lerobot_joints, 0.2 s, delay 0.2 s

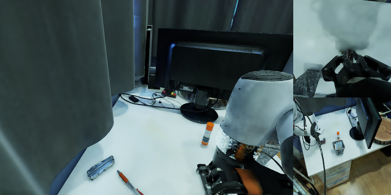R joints 36 36 1 -120 -1 157 61, 450 344 30, -1 0 -100, 37 93 0, 34. Camera 298 627 448, 83 -31 -47, -33 -94 4
{"j1.pos": 35.8, "j2.pos": 36.5, "j3.pos": 1.4, "j4.pos": -120.4, "j5.pos": -1.1, "j6.pos": 156.9, "j7.pos": 60.9, "grip.pos": 38}

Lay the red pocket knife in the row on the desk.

{"j1.pos": 35.9, "j2.pos": 37.8, "j3.pos": 1.3, "j4.pos": -119.1, "j5.pos": -1.1, "j6.pos": 157.1, "j7.pos": 60.9, "grip.pos": 0}
